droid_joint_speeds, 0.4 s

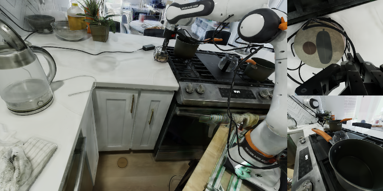R joints -20 35 3 -74 3 114 -50, 722 -208 82, 10 5 -99, -52 85 -1, 6. Camera 196 629 465, 46 -62 -63, -72 -68 14

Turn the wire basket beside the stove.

[-0.12, -0.04, 0.11, -0.06, -0.03, -0.05, -0.74, 1.00]
